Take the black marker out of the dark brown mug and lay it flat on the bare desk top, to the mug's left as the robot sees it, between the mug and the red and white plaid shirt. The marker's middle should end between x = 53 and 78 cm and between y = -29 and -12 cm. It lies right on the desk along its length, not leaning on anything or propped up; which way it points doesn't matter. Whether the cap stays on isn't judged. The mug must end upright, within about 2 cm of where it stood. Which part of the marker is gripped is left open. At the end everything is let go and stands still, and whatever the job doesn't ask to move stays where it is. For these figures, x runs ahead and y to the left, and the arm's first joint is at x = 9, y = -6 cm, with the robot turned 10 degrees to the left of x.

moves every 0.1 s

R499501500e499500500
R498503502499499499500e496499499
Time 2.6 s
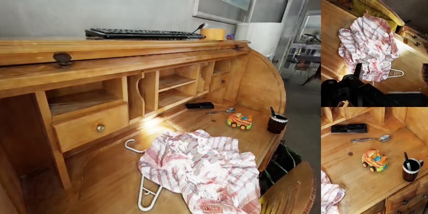C525 R577497298496595530466527410089e696449254

R495507504497498499500e492497497
R491512508494497499500e486495496
R487517512492495499500e479493493
R483522518489494499500e473492492
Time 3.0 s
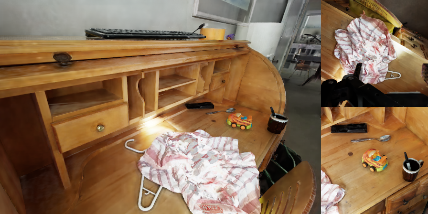C525 R575500300497597525468523408089e693448254

R480526523488493499500e467490492
R478529527487493500500e462489493
R477531532486493502500e459489496
R476532537485493504500e456489499
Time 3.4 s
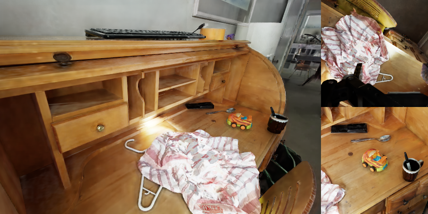C525 R570509307496599512474510404089e683445253

R477533543485493507500e455489503
R478534550485493510500e454489508
R481534557486494512500e454490514
R485534564487496515500e454490520
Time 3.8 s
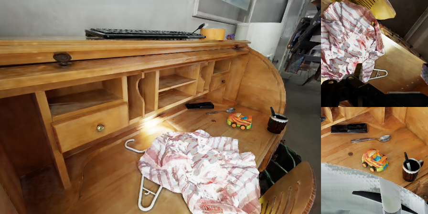C525 R564519322487599495479492403089e670441256

R489534571489497517500e456491525
R495534578492499519500e459492531
R503534584495501520500e463494536
R511534589497504521500e468495541
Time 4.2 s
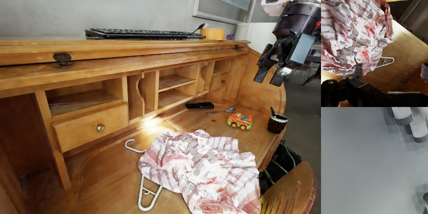C525 R564529346469594486481479404089e659439265

R521533593500506522500e474497544
R532533595504508521500e481498547
R543533596507510520500e488500548
R553534593509512518500e494501548
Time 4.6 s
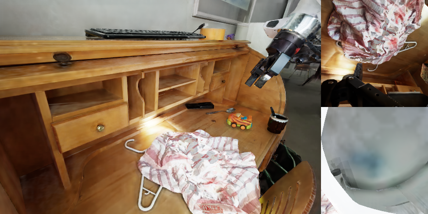C525 R575539375449585491477476406089e653438279

R563534589511514516500e500503548
R571535583512515514500e507504546
R579535575513516511500e512505544
R584535567513516509500e516506540
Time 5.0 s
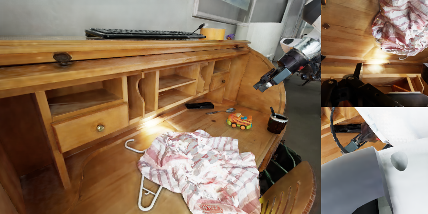C525 R598549400437577510464482408089e655439293

R587535558513517506500e519507536
R588534548513517503500e522507532
R586533539512516501500e523507527
R582531529511515500500e525507523
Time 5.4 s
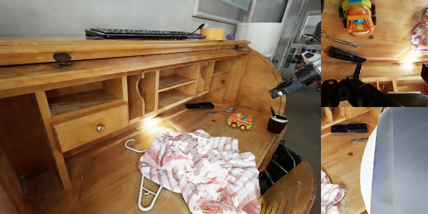C525 R625560415437572530448490415089e661442303

R576528521509514499500e526507519
R568525515508513498500e524507515
R558522510506511498500e521506511
R546518506505509498500e517505508
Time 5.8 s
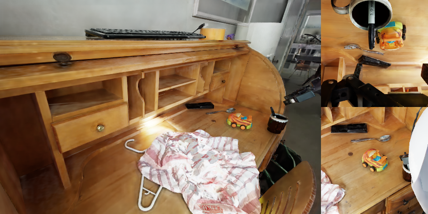C525 R645567420442570542438495422089e668444308

R534513503504507497500e512503505
R522508502504505497500e508502502
R511503501503503498500e503500500
R505500500
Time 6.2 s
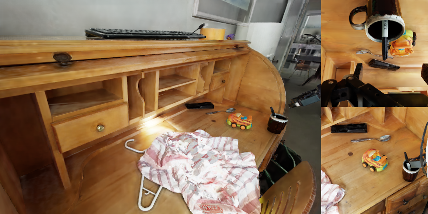C525 R653571421445569547433498426089e672445310

R503499500
R503499500
R503499500
R502499499
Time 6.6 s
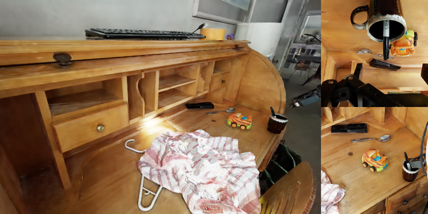C525 R653571421446569548433499426089e672445310

R502499499
R501499498
R501499498
hold
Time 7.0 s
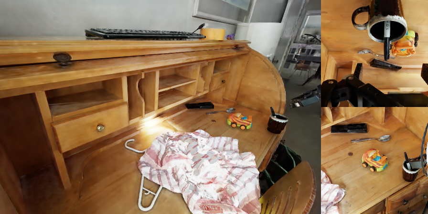C525 R654571421446569548433500426089e672445310

hold
hold
hold
hold
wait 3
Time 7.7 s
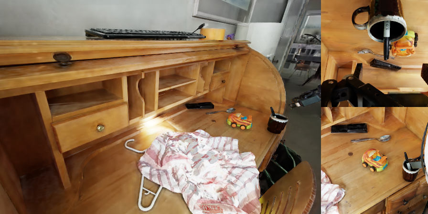C525 R654570421447569549433500426089e672445309

hold
hold
R492511507500500500465
R486520513500500500465
R484524516500499500468
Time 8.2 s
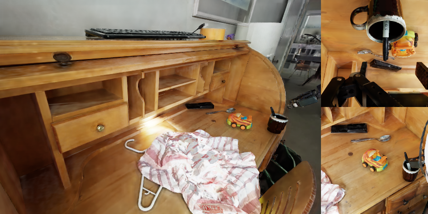C525 R652572421447569549433500426070e672445310

R483527519499499500468
R485526522500499501478
R487524523500500501489
R489522522
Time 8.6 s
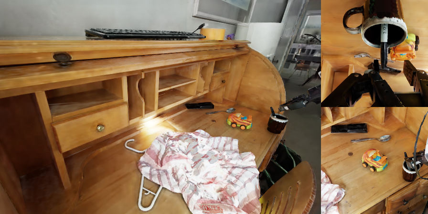C525 R648577423446570548433499426043e675448316

R491519520
R494515517
R495513515
R495512514
